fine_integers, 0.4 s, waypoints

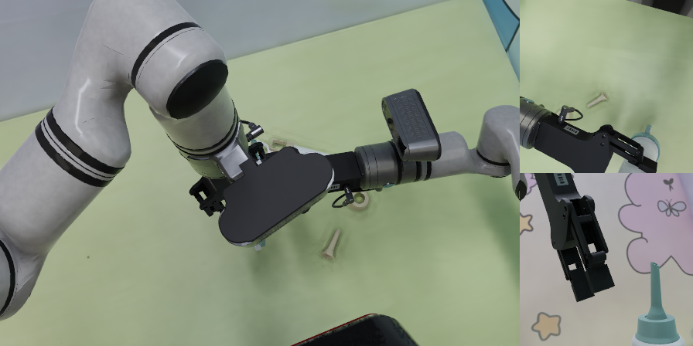R 322 -30 225, 22 98 4, 92 -19 -35, 41. L 300 -7 316, -6 -10 -99, -21 97 -8, 48. Camera 125 43 1007, 26 -11 -96, -39 -92 0
32187,-3020,22542,-14492,-7843,-11217,4149,29971,-716,31625,3152,-30479,1397,4769

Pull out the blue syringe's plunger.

32448,-3793,23349,-14734,-4522,-9844,0,28291,779,31259,-1196,-29983,3089,4810
